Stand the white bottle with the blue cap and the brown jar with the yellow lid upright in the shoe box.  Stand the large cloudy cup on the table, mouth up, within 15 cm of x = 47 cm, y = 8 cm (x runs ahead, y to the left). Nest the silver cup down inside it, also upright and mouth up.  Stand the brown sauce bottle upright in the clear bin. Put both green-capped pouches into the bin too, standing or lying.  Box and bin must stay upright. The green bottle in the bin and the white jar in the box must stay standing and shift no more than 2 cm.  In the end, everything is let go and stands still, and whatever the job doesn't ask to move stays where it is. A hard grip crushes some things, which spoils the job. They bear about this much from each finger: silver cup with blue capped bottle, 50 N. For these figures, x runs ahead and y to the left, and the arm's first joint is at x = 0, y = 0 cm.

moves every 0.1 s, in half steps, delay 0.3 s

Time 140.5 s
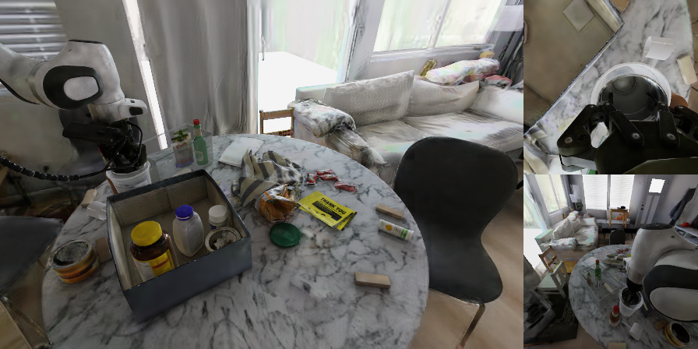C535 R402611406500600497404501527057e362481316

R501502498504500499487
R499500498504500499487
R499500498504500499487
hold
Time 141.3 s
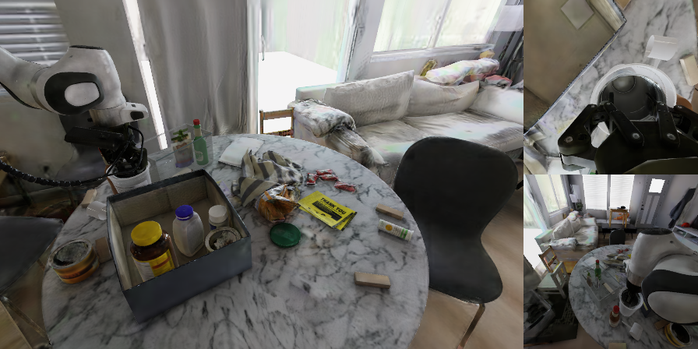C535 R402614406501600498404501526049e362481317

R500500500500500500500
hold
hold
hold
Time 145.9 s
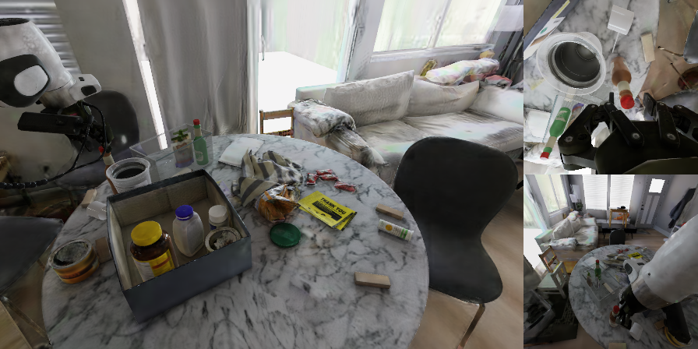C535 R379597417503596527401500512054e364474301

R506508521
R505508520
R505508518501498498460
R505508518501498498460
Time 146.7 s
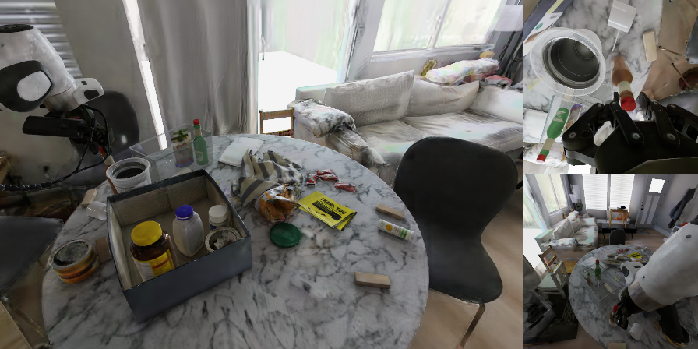C535 R379600419503596527401500512035e362475304

R503506497498500499474
R502506494498500499474
R502506494
R502506494
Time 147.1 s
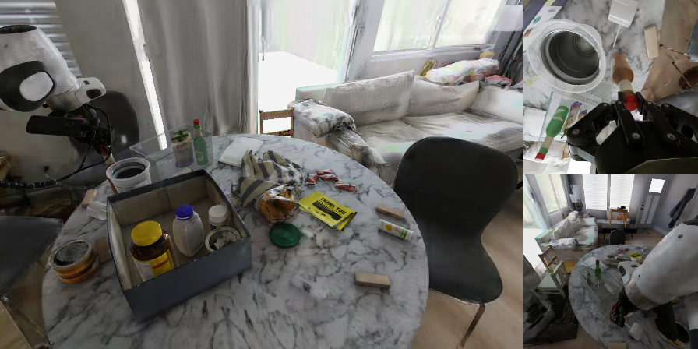C535 R379600421503596528401500511026e362476306

R502506494
R502506494
R503480490
R501456488
R501414488
R500374487
R500382485
R501408484
R502444478
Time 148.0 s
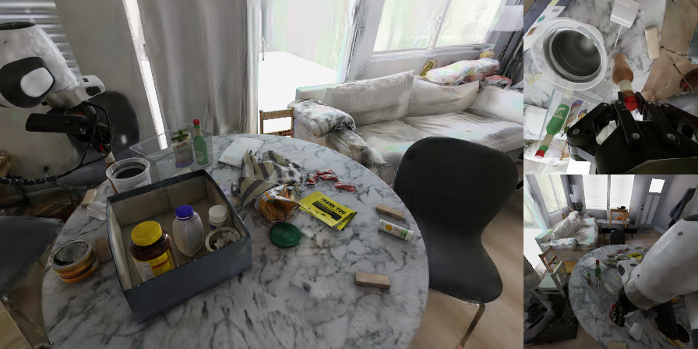C535 R379597421505596527401502510026e362475305

R502468480
R501480482
R499480481
R499480483
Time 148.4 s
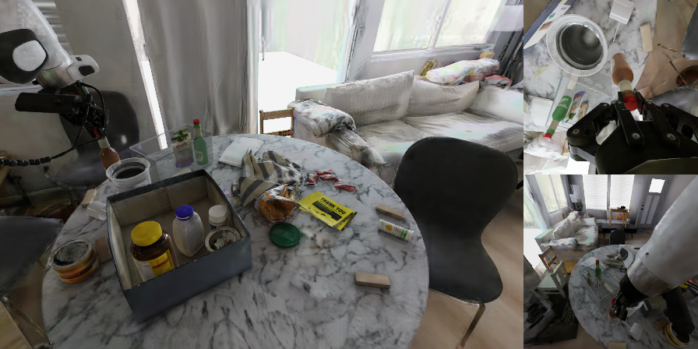C535 R379586421504596528400501510026e366473298

R496482486
R495488490
R493496494
R495502496
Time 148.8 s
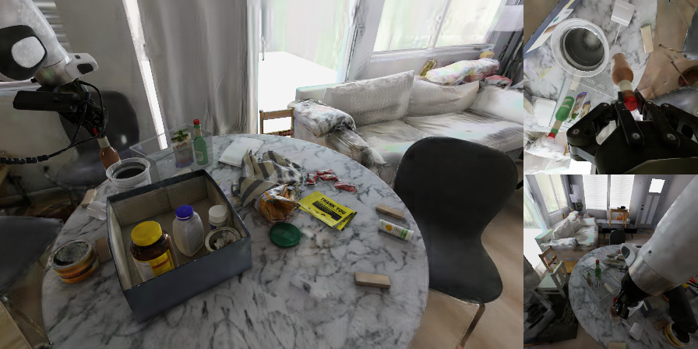C535 R380585420505596527401502511026e366473297

R498504501
R499504504
R503502505
R503502505
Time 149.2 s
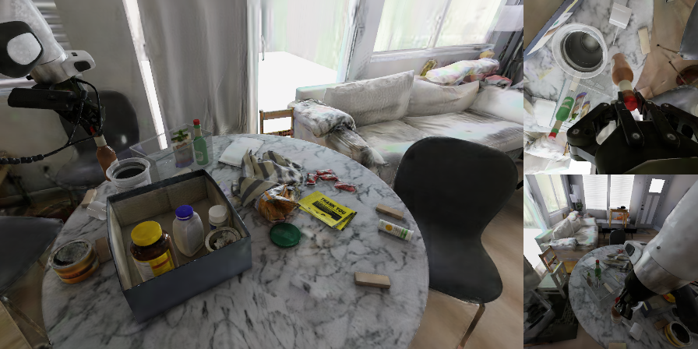C535 R379583419503596527401500511026e368472294

R503502505
R511484514501502498490
R517466522
R528442531500506500490
R535424537500508500490
R542416543500508500490
R545416546498508499490
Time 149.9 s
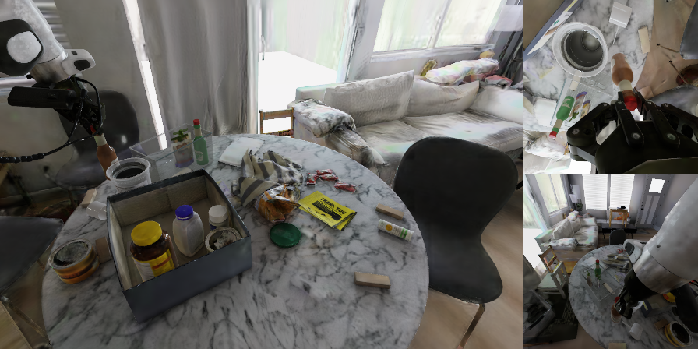C535 R380582420504596527401500512026e368472294

R549428554498508499490
R553442561498508501490
R558464571498508501490
R562482581498506499490
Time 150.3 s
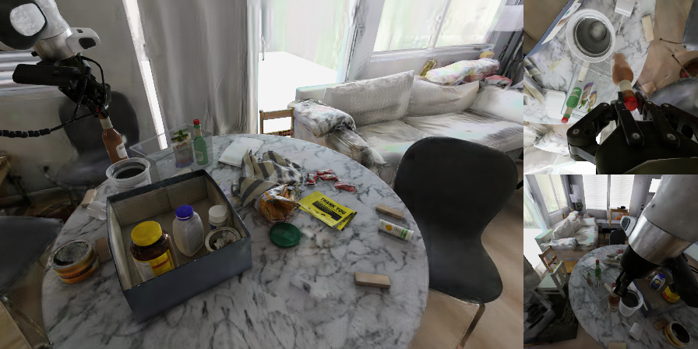C535 R386570425505596528401501516026e368472295

R564498587496504499490
R565510592496504499490
R561526591
R558540588498502499490
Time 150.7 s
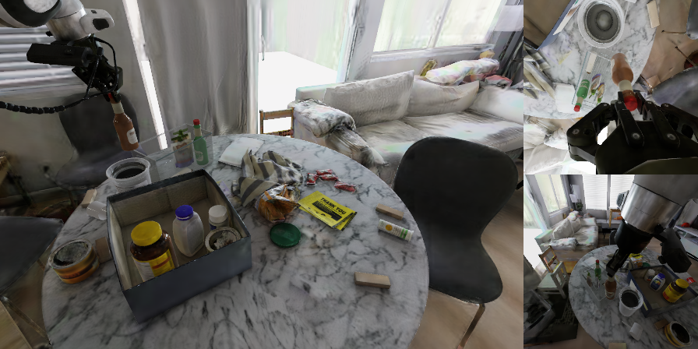C535 R395562432506596528402500522026e367474299

R539568568
R521588550
R506598537
R501602532
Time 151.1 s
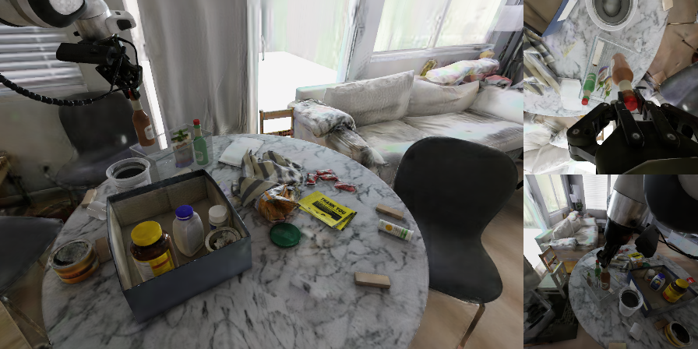C535 R404565441508596527403500525026e364478311

R501602525
R501598519
R502574515
R500562513
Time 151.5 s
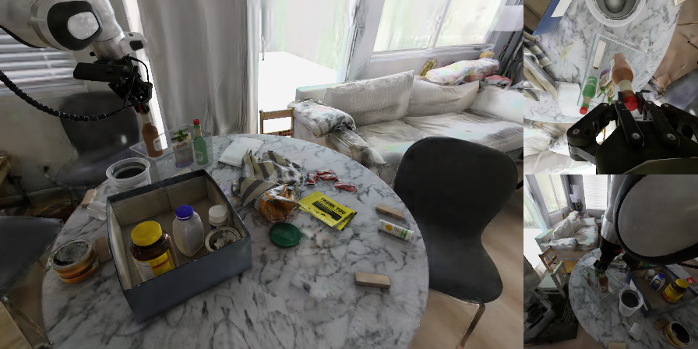C535 R406578444508597525403502526026e362483319

R499554512505496504490
R499546510505496504490
R500546508
R500542506
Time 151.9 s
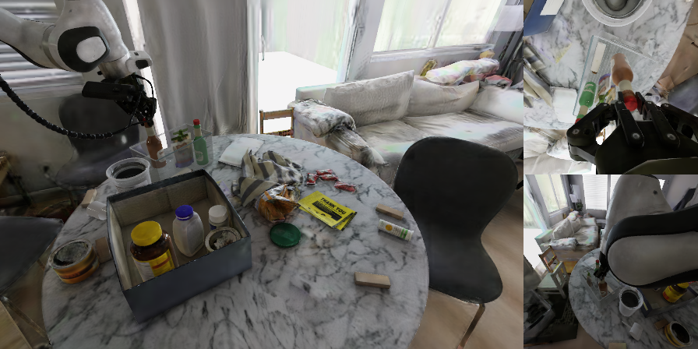C535 R406588445509597525403502526026e362486324

R500540506
R500532508
R500530508
R500530506
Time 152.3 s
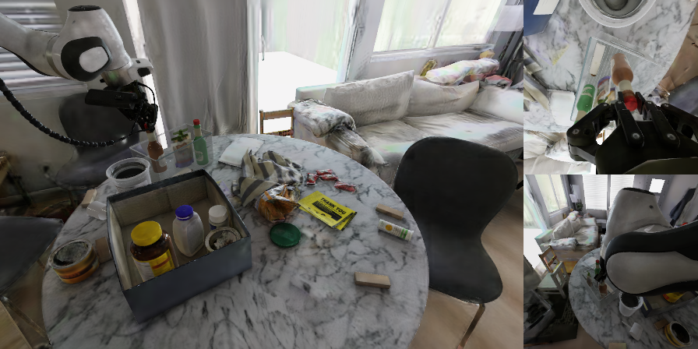C535 R406593445508597525403502525026e362487325

R498532506
R499532504
R500528506
R500522506
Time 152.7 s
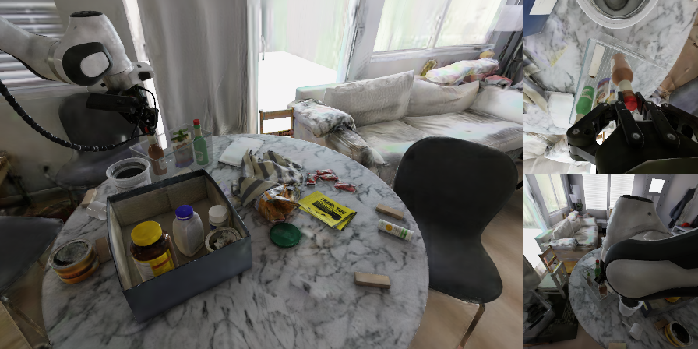C535 R406596445508597525403502525026e362488326

R502518507
R502516509
R502514509
R500514508
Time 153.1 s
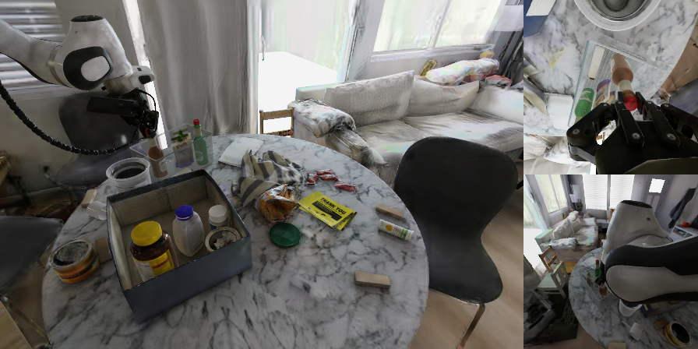C535 R405597444508597525403502525026e362488327

R501514504
R501510502
R499506502
hold
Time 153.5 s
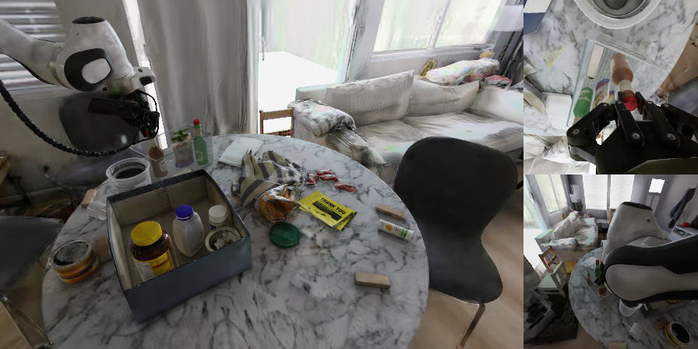C535 R405598445507596526403501524026e362488327

hold
hold
hold
hold
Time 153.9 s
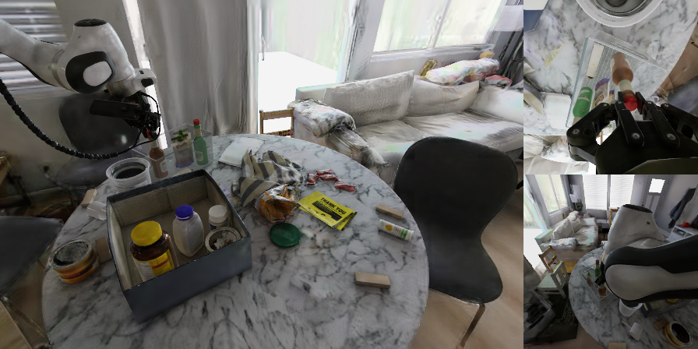C535 R406599445507596527403500524026e362489327

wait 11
R501502498498502499521
R501502498498502499521
R501500498498502499521
R500496500500502500513
R500466500
R501438498
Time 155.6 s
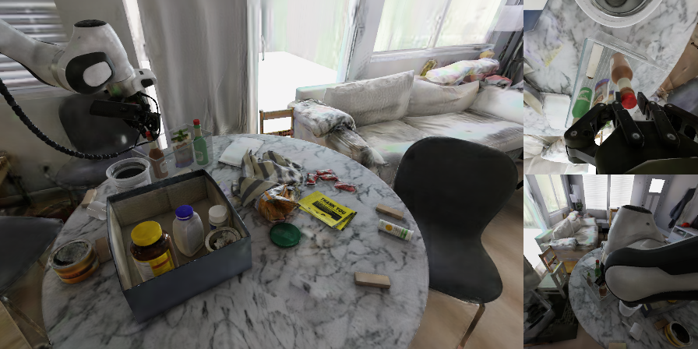C535 R405600445507596527403500524039e362489328

R498400491500502500540
R497372480500502500540
R492358450498502499538
R486358421498502499528
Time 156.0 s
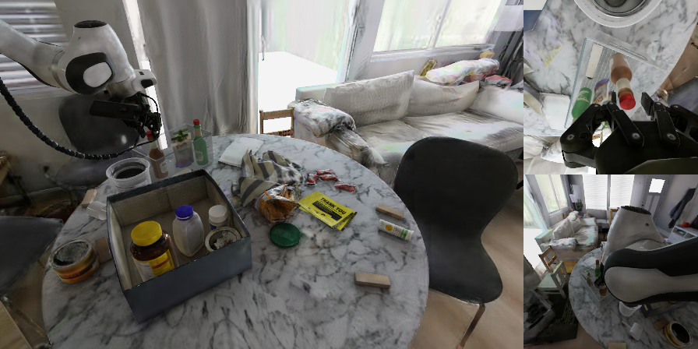C535 R405599446507596527403500524049e362488327

R482380403496502501519
R477404393495502503509
R484438412
R490464435
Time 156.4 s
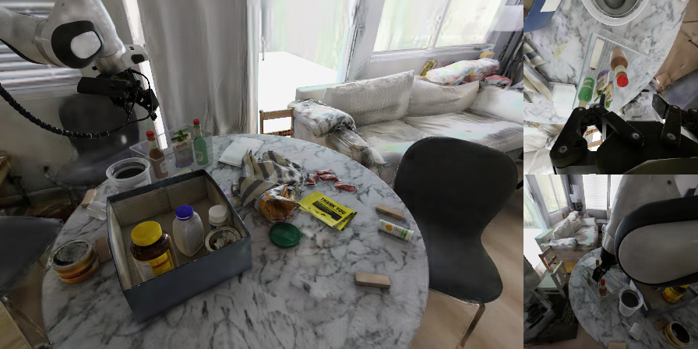C535 R404581443508596528403501524084e363482318

R496482455
R501492469
R503492476
R506488479
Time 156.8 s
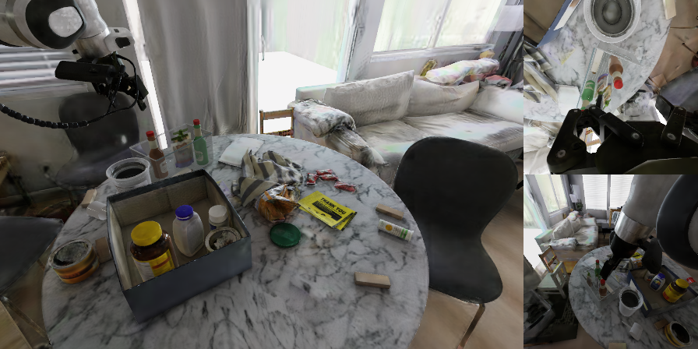C535 R402572434507596528403500524088e366476307

R503486482
R502486486
R500492492
R499496496
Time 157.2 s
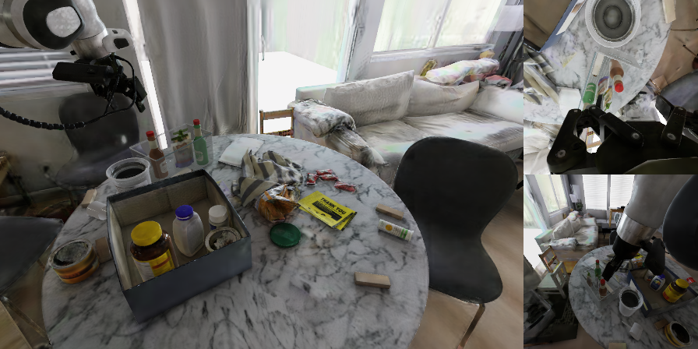C535 R402573432507596527403501524088e366476305

hold
R499504502
R501504504
R501502504
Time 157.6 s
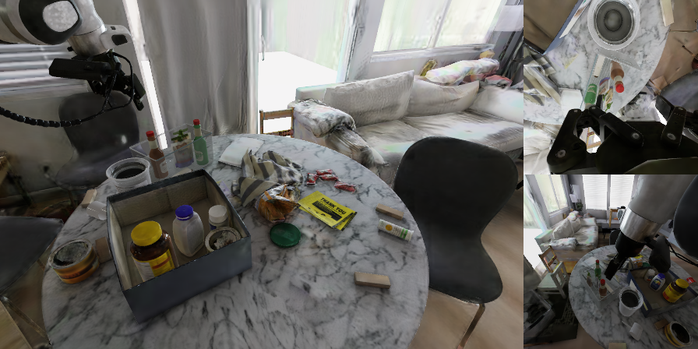C535 R402571431507596526403500525088e367475303

R503502505
R503502505
R503502505
R503502505
R503502505
R503502505
R503502505
R503500505
R503500505
R503498505
R503498505
